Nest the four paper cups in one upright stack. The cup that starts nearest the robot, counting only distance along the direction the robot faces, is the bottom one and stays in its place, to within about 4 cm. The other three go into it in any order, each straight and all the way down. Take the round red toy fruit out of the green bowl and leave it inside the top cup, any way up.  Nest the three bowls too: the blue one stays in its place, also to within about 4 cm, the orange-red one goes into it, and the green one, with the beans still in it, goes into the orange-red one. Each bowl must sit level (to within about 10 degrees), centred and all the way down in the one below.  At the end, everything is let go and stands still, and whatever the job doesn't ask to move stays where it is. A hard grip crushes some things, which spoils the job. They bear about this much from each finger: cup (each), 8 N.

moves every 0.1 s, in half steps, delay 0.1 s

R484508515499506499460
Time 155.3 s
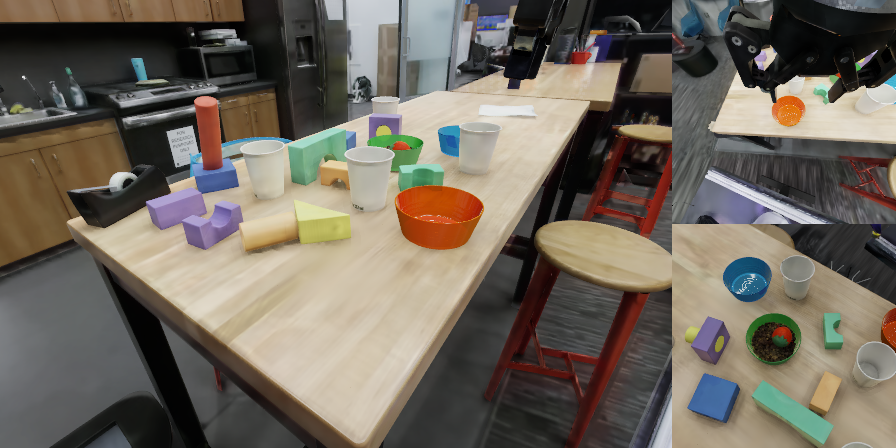C529 R550517354485599497445489417089e633434262

R469516531496512498460
R449526548496520498460
R433532563492524497460
R427530565492526497462
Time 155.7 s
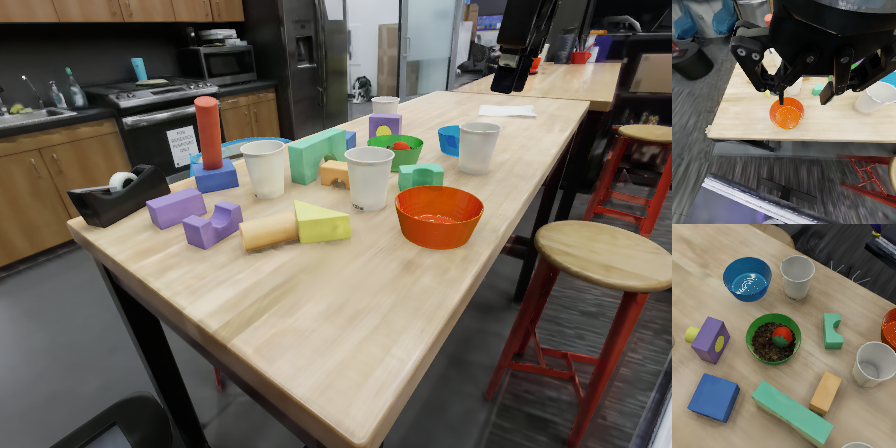C529 R547519357484599498441489420061e630431266

R421530571490526495472
R418530574490526495482
R420530572490526495492
R418530574490528495500
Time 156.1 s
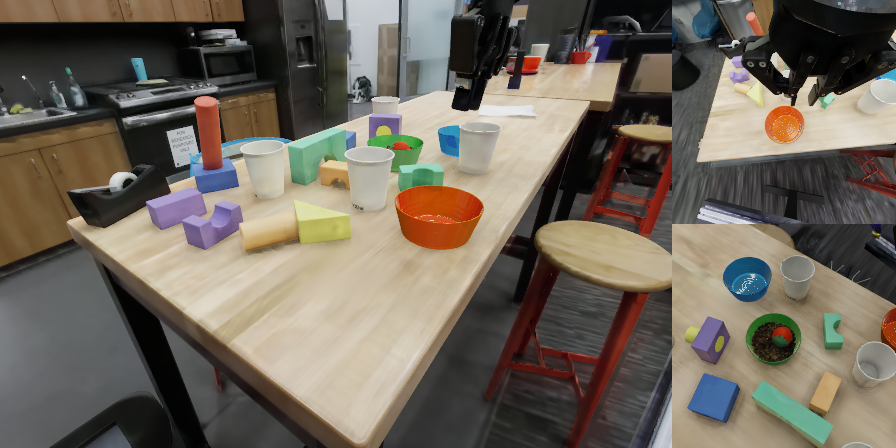C529 R538524366486599496431487428028e619425277

R420530572492526497500
R424526568492524497500
R436520555493520498500
R444516548494518500500
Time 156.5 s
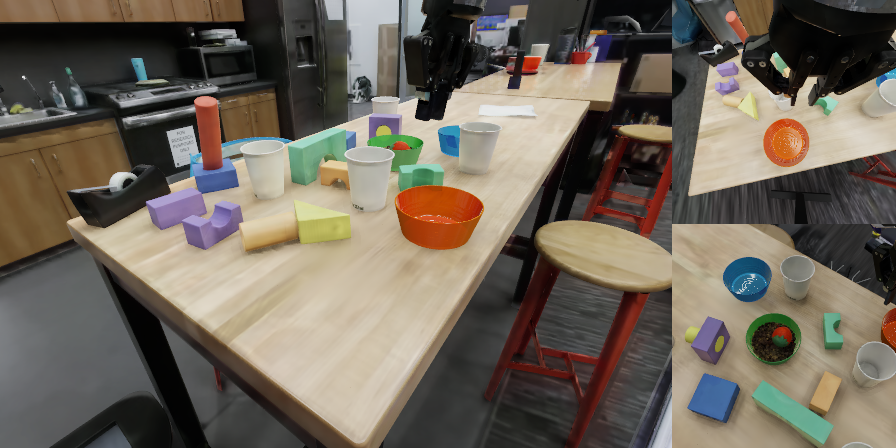C529 R530529375487599494423486437029e607422289

R450510540496516498500
R456508534497514500500
R459504529497512500500
R463504525499510501500
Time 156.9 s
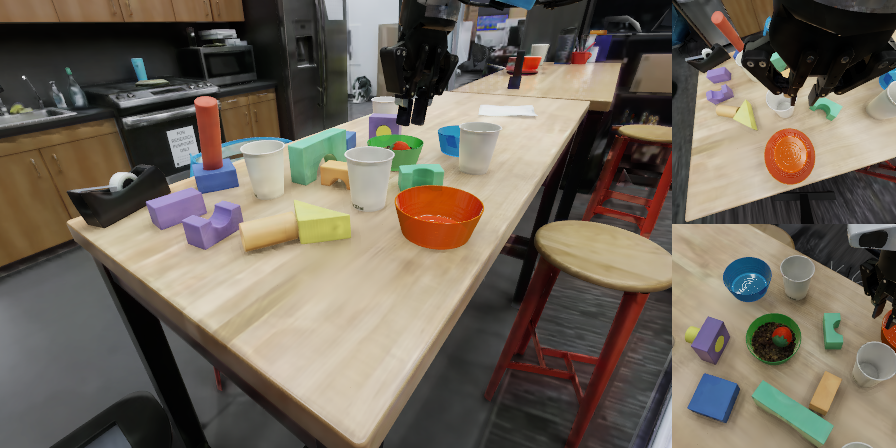C529 R525532380488599493419486443029e600422296

R466502522499510501500
R468502521497510503500
R469502520497510503500
R471502521499508501500
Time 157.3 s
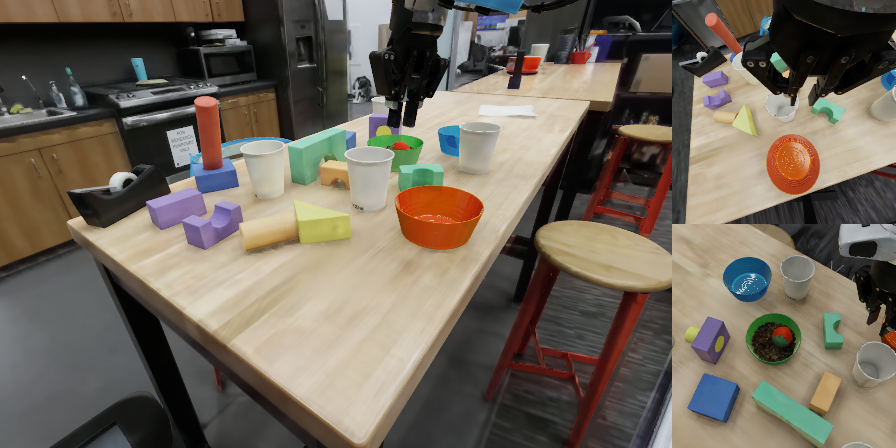C529 R522533382488599493417486446029e597422299

R475500517499508501500
R478498512499506501500
R481496509
R484496506
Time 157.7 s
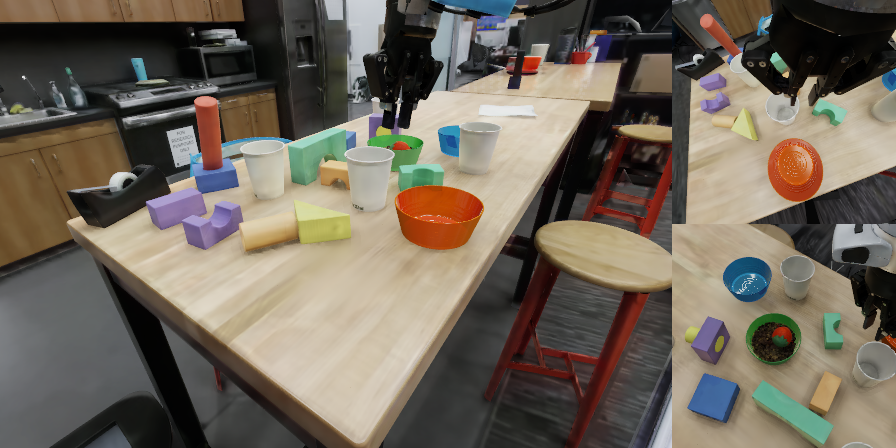C529 R520534384488599492416486447029e595422301

R484494503
R486494502
R489496502
R491498502
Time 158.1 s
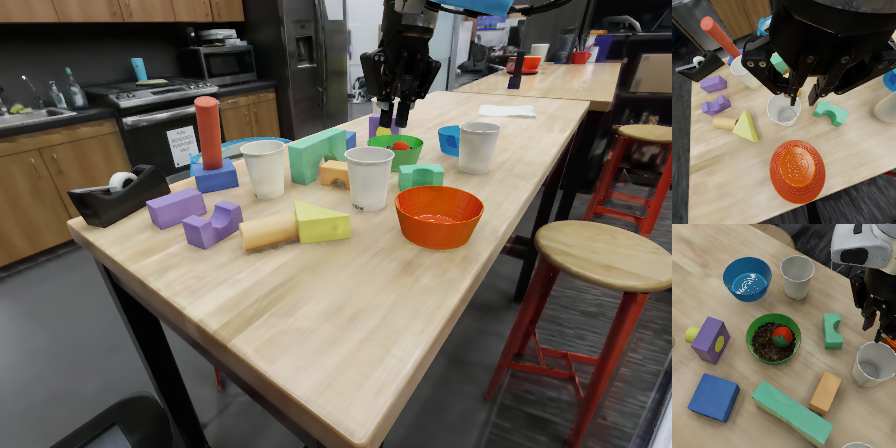C529 R519533384488599492416485448029e595422301

hold
hold
hold
hold
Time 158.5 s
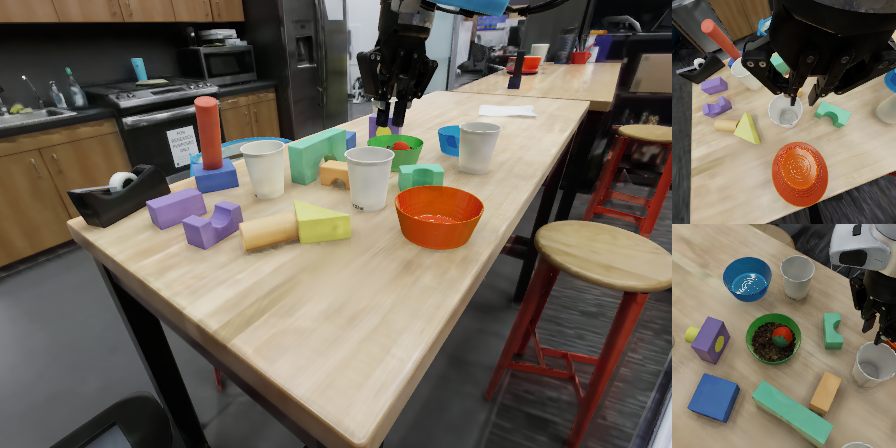C529 R518533385487599492415485449029e594422302

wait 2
R498506504
R492512510
R492532510
R492544510
R494552508
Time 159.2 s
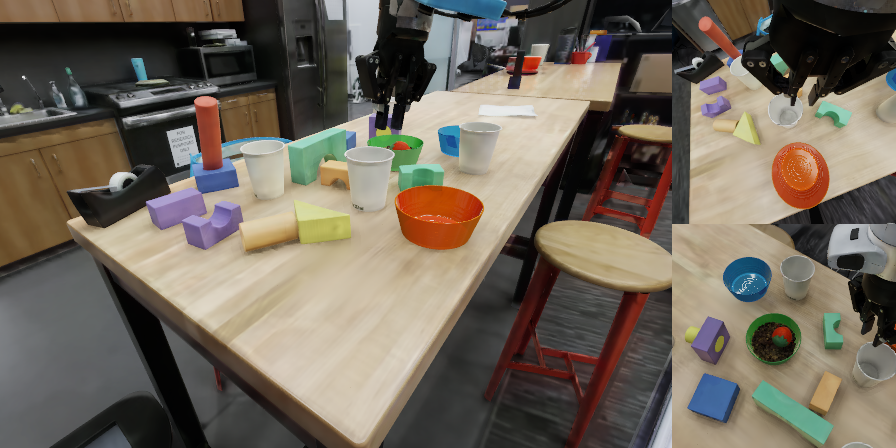C529 R518535385488599492415485449029e593423303

R497550505
R500542503
R503534500
R504528499
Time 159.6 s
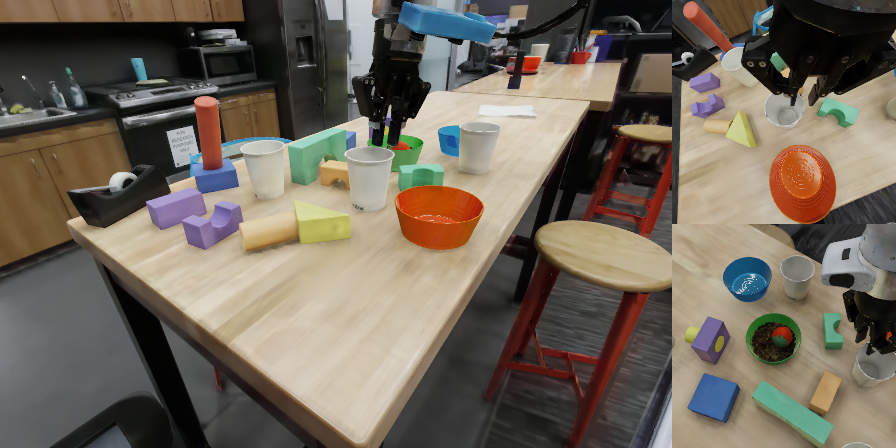C529 R517541386488599491414485451029e590424307

R504524499503496503500
R504524496503494503500
R504524496503494503500
R504520496503494503500
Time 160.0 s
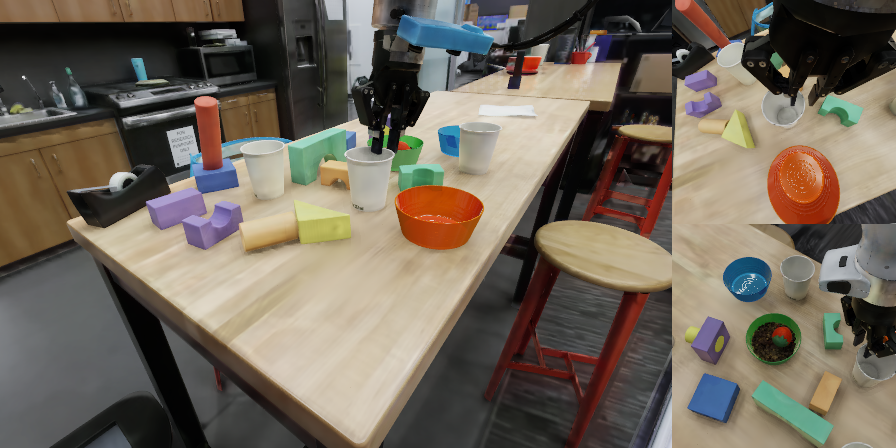C529 R517545386488599491414485451029e588424308

R504514496
R506510497
R506506497
R506504497
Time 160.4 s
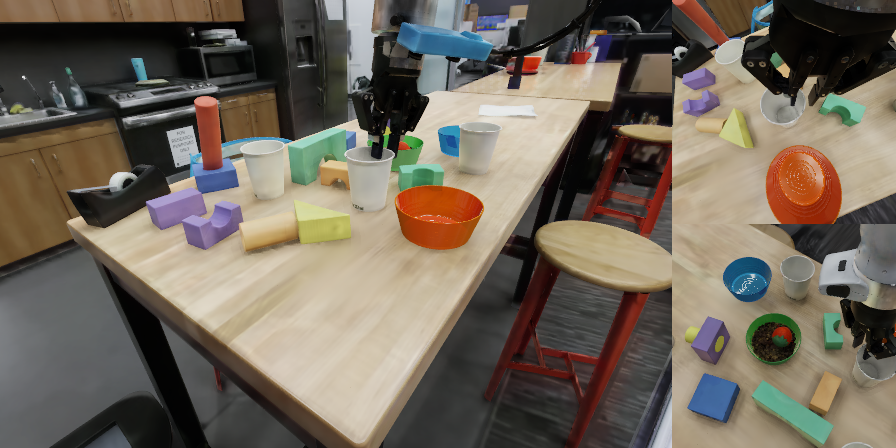C529 R517546386488599491415485450029e588424308

R506504497
R504502496
R503498497
R503496497
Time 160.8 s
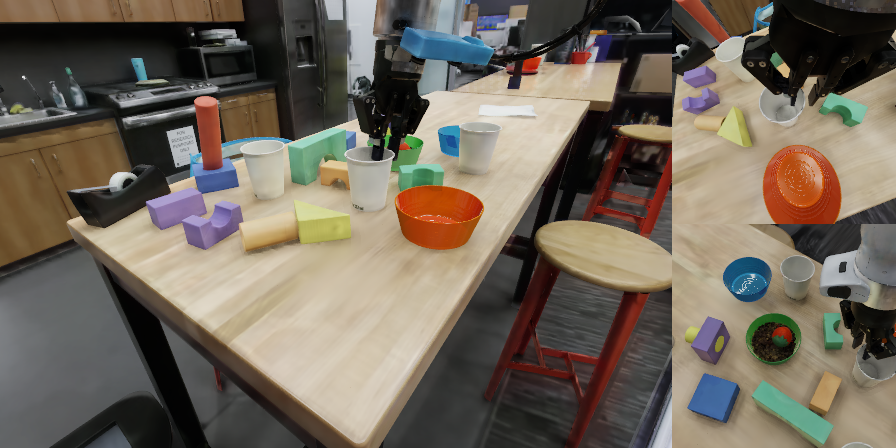C529 R517547386487599492416485448029e588424308

R501494499
R501494499
R501496499
R501498499
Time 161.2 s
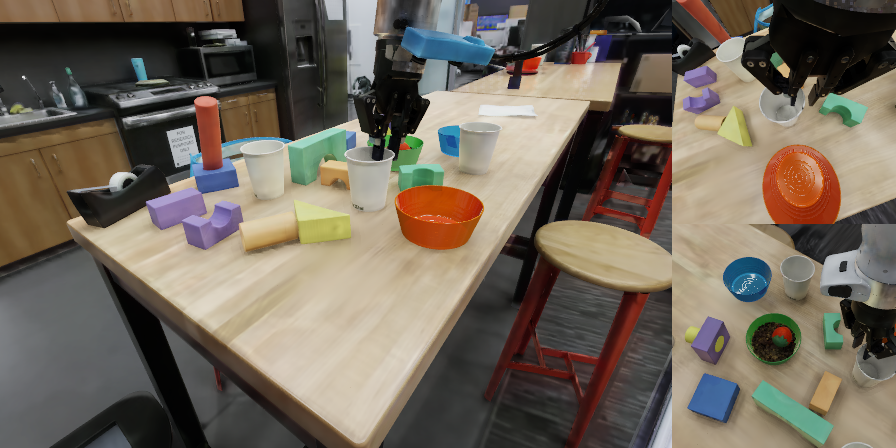C529 R517547386487599492416485448029e588424308

hold
hold
hold
hold
R501500501499502499474
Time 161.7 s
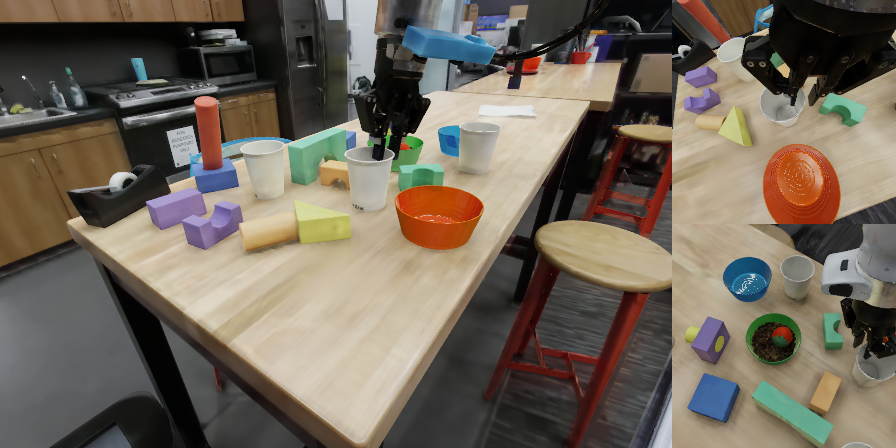C529 R517547386487599492416485448029e588424308

R501500501499502499474
R500500500499502499477
R500500500499500499487
hold
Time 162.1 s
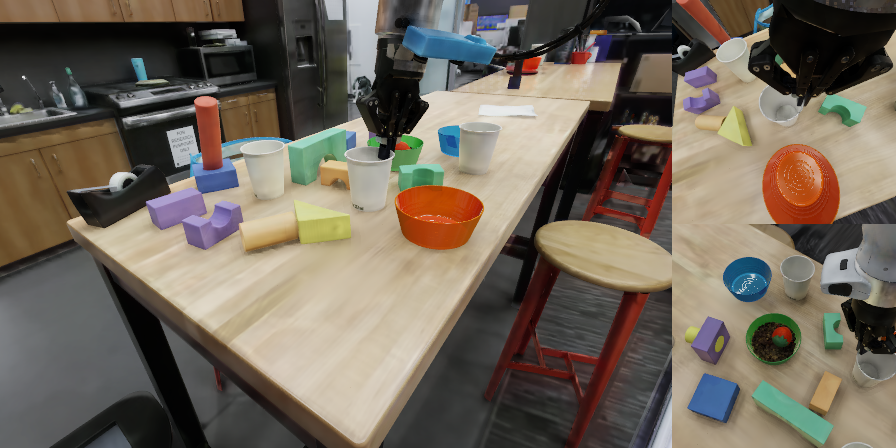C529 R517547386487599492416485448005e588424308

hold
hold
hold
hold
hold
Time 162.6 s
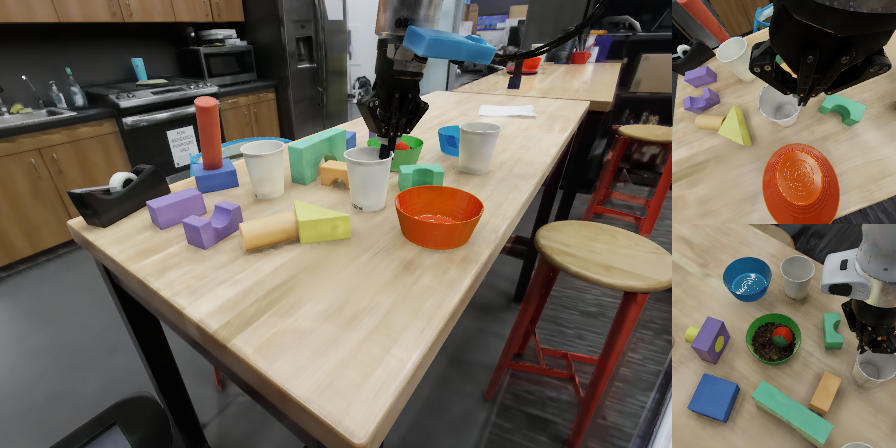C529 R517547386487599492416485448003e588424308

hold
hold
R498474504
R500448503
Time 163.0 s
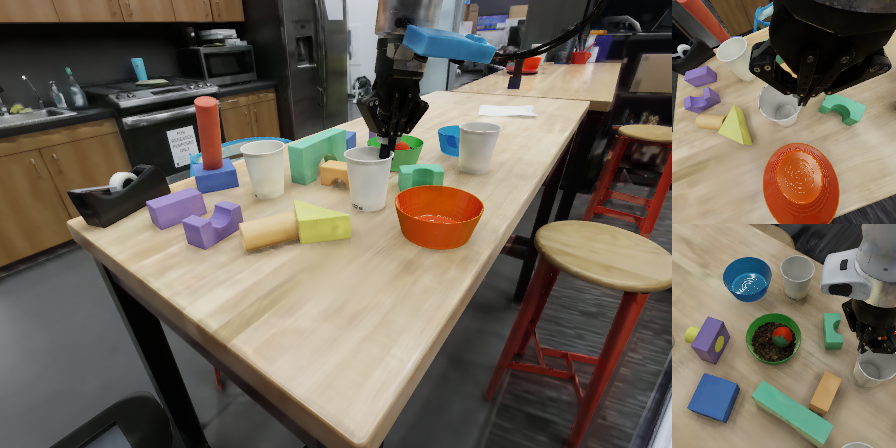C529 R517547386487599491416485448003e589424308

R512408508503504500498
R525378513503508500498
R558372523503516500498
R587378534504522499498
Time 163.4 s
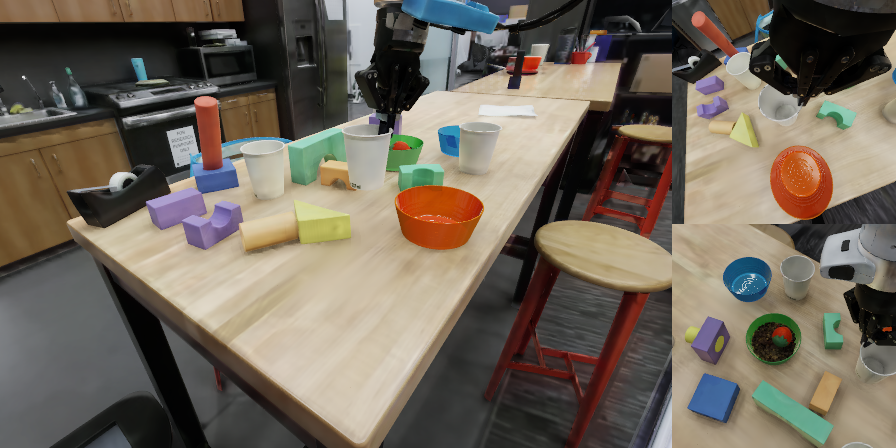C529 R518535387487599491415484450003e592423305

R603410539503524497498
R604440541503524497498
R599460538503524497498
R593476538502524496498
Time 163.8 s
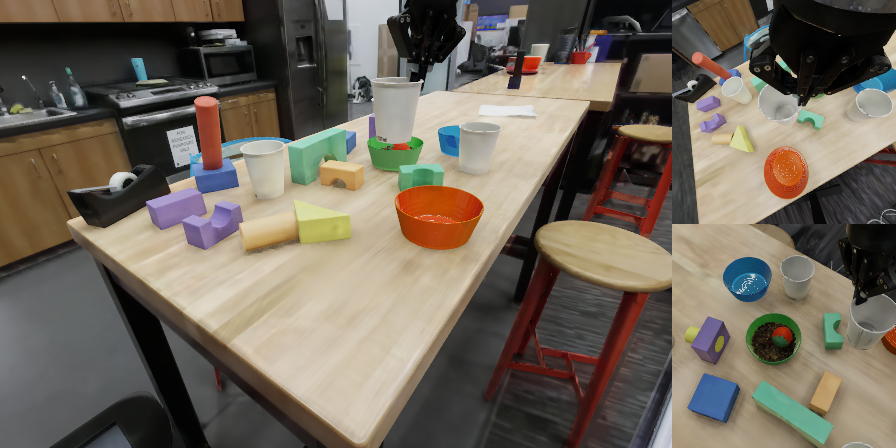C529 R531521393485599493410484461003e600422298

R593484538502524496498
R593486538502522496498
R594490539502522496498
R597492539503522497498
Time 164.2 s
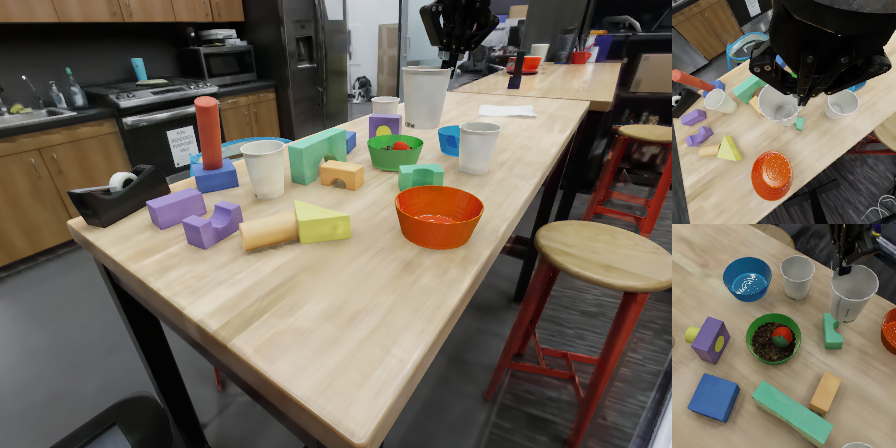C529 R544518399485599495405484472003e603422297

R596494541503522497498
R597498539501522499498
R594502539500522497498
R586504536502520496498
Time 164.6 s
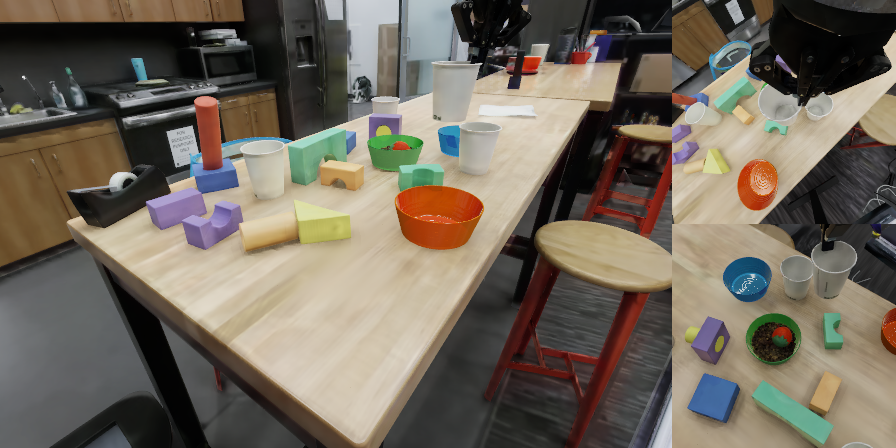C529 R558517405484599497403484483003e605422296

R566504529502514496498
R555506526502512496498
R547508525502510496498
R544508525502510496498
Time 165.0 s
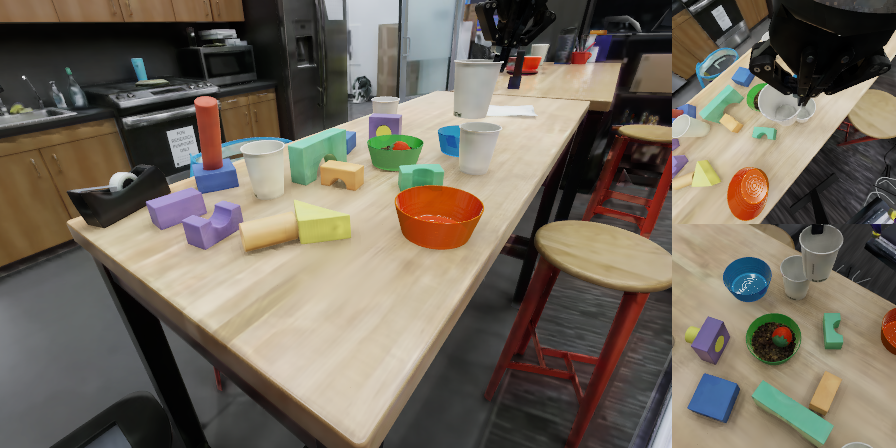C529 R567517408483599498402483491003e606422297

R540510526502508496498
R536510525502506496498
R530510524502506496498
R527508521502504496498
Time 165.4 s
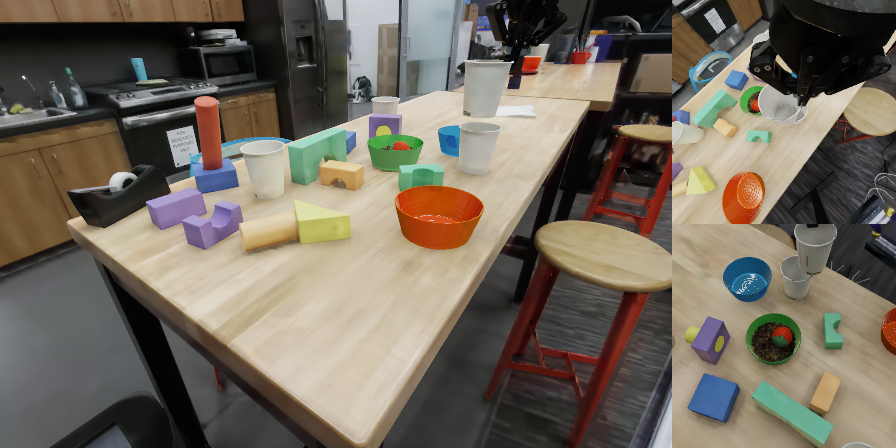C529 R572518410483599498402483495003e606422297

R527508521502504496498
R527508521502504496498
R523508520502504496498
R518508517
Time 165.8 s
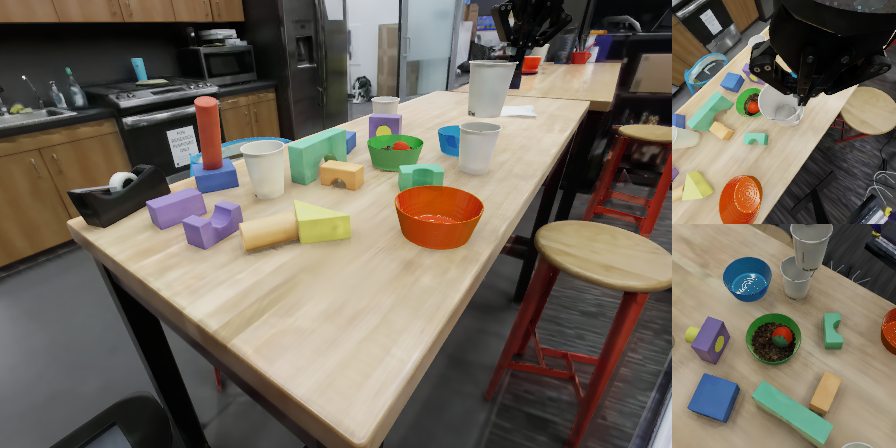C529 R575518411483599498401483498003e606422298

R513506515
R509506513
R509506513
R509506513
R509506510
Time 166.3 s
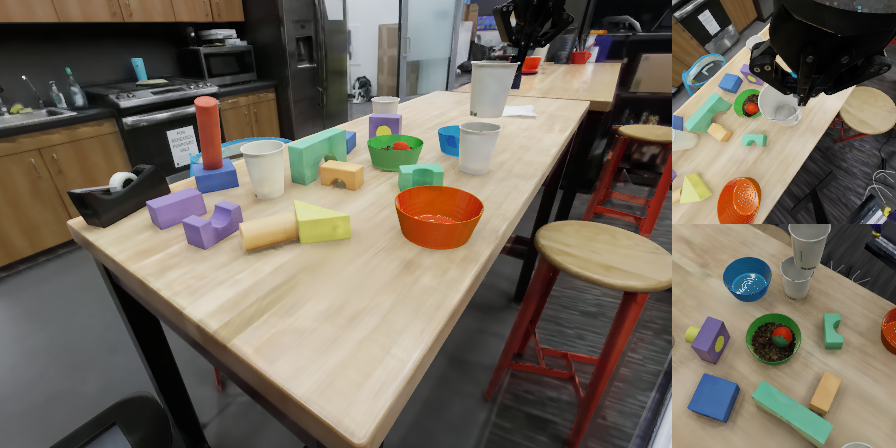C529 R576518412484599498401484498003e605422299

R505504509
R503502506
R498500504
hold
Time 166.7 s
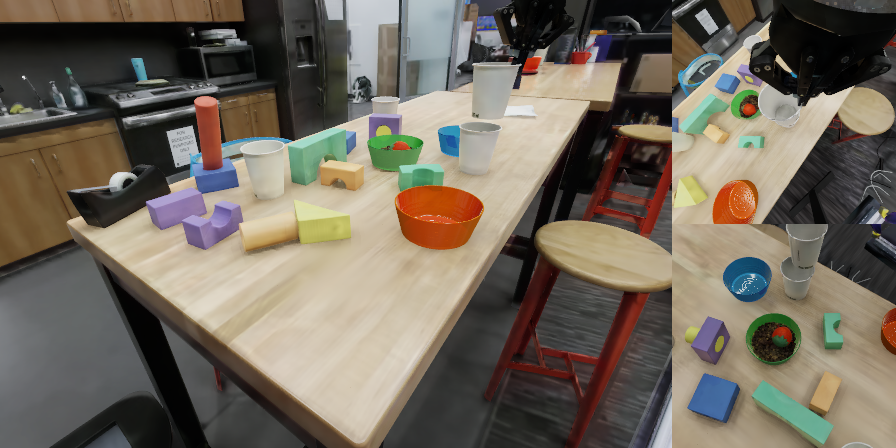C529 R577519413485599499401485499003e605422299

hold
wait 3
R497508511
R492518524
R490548522
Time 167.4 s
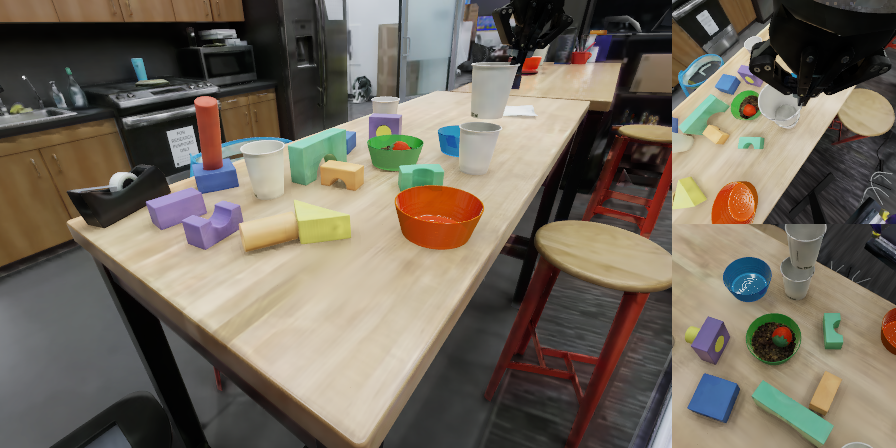C529 R577519414485599499401485498003e604422300

R491572516
R490582509
R490566501
R490558495
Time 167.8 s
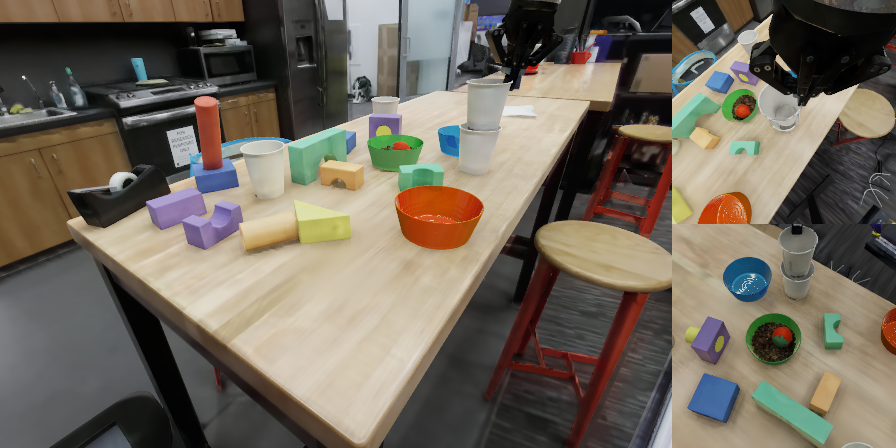C529 R577528417488599500401488499003e602423305

R490546495500498506498
R490542492501498507498
R490538492501498507498
R490534492501498507498
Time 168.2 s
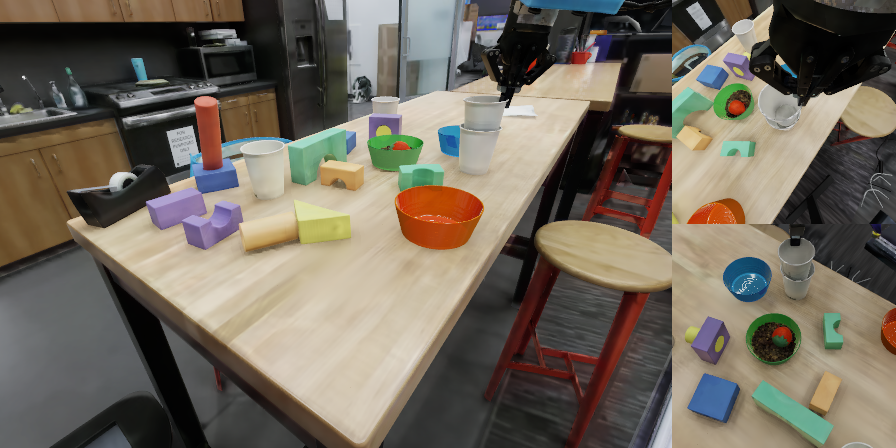C529 R577535418488599499401488499003e600423308

R492528491500498506498
R492526491500498506498
R490524492500498506498
R490524492501498507498
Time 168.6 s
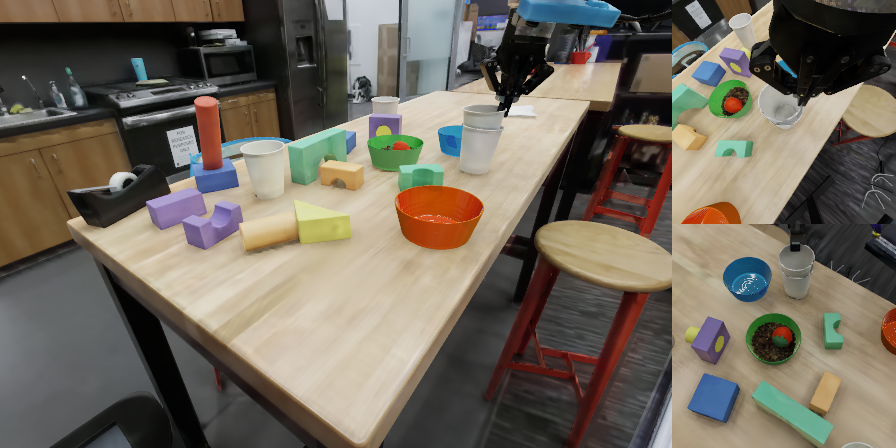C529 R577539418488599499401488499003e599424310

R490520492501498507498
R490516492501498507498
R492510491500498506498
R492506491500498506498
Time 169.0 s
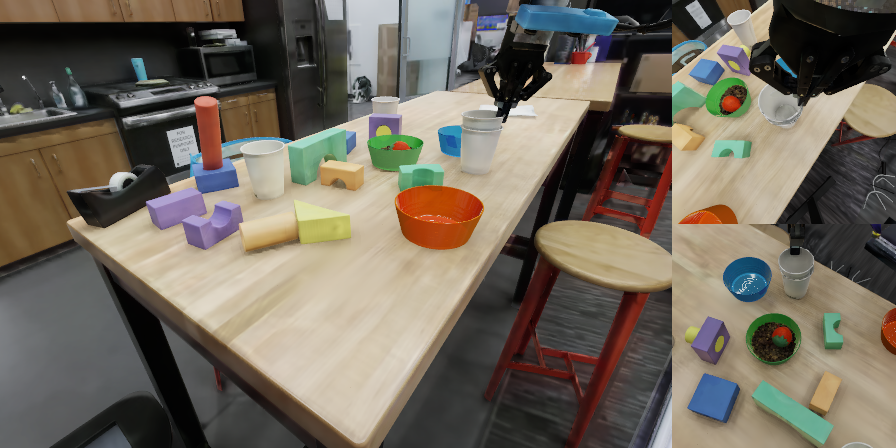C529 R577541418488599500401488499003e598424311

R492504491500498506498
R490504492500498506498
R493502493
R495502494
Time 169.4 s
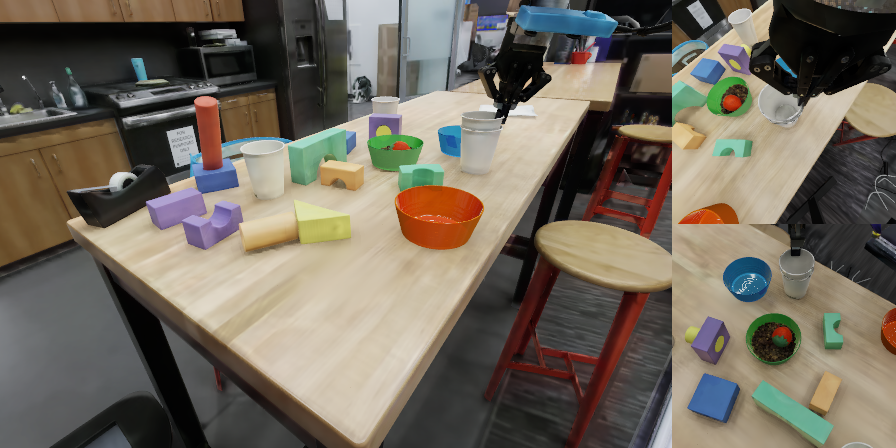C529 R576542417487599499401487499003e598424311

R496500496
R497498497
R497498497
R499498499
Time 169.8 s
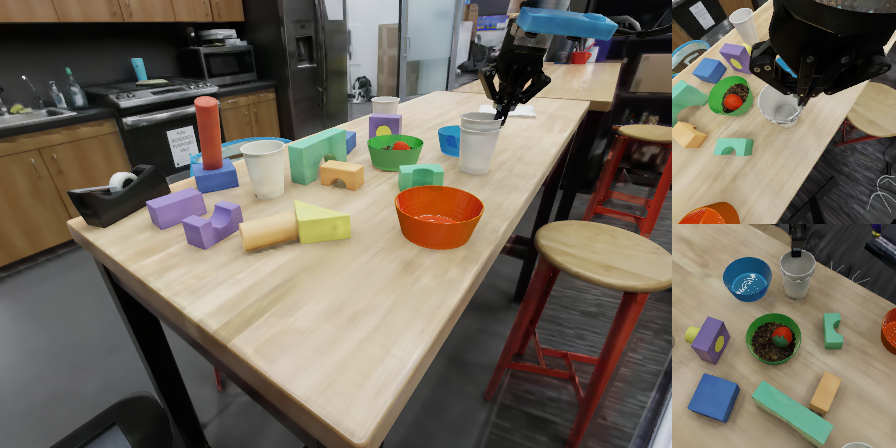C529 R576542417486599499401486498003e598424311

R500498497
R500498497
hold
hold
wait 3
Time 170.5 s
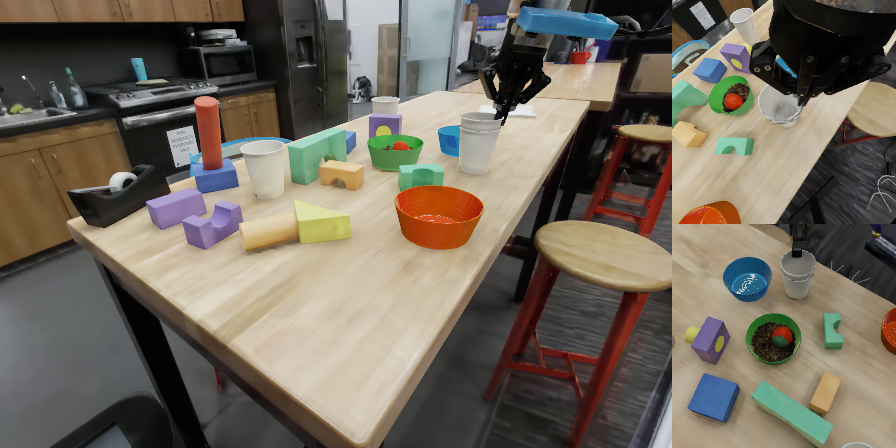C529 R576542417486599499401485498003e598424311

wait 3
R500500500500500500520
R500500500500500500520
R500500500500500500517
R500500500500500500508
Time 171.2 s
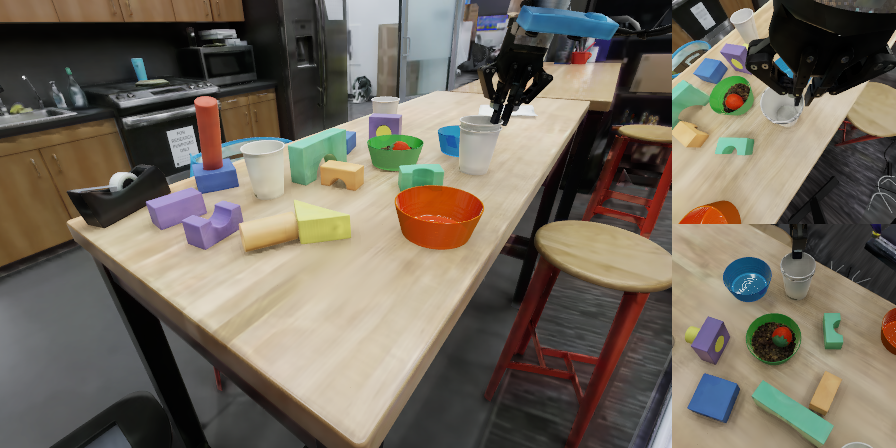C529 R576542416485599499401485498019e599424311

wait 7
R501474501
R500450503
R489448529504502499506
R477454555507504499506
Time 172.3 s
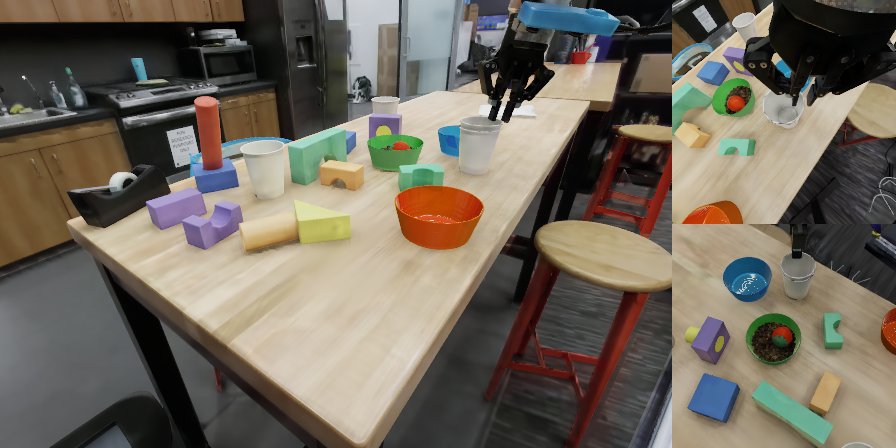C529 R575539417484599501401484498024e599424310

R471470569507506496500
R463490582507508496500
R457506595509510495500
R453516604509512495500
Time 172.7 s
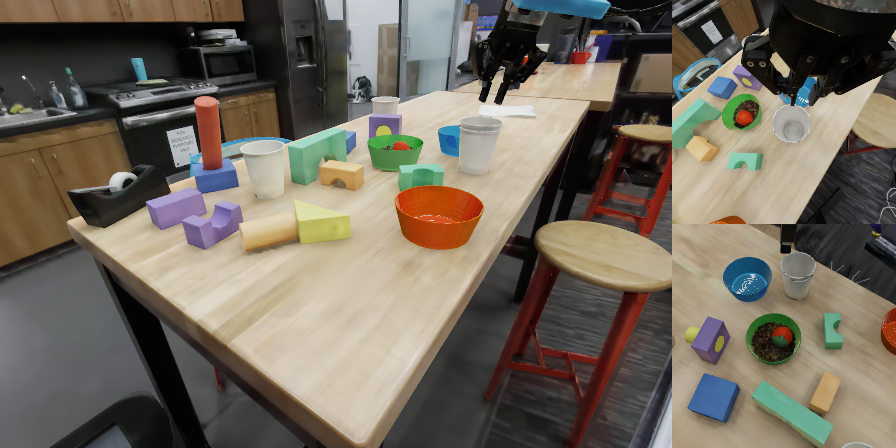C529 R572533425484598507401484498029e598424311

R453520609509512495500
R453520612509512495500
R453518612510512496500
R451518614510512496500
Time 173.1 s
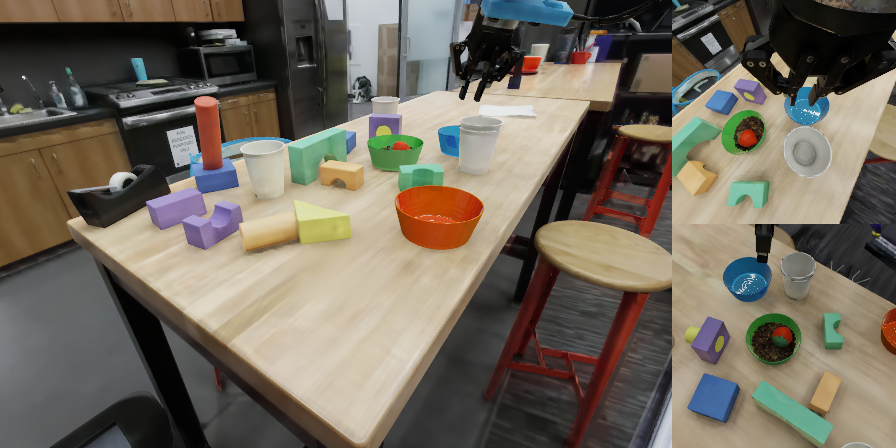C529 R566533437485598514401485501029e593427318

R451518614510512496500
R450518612510512496500
R449518613511512498500
R449520613511512498500
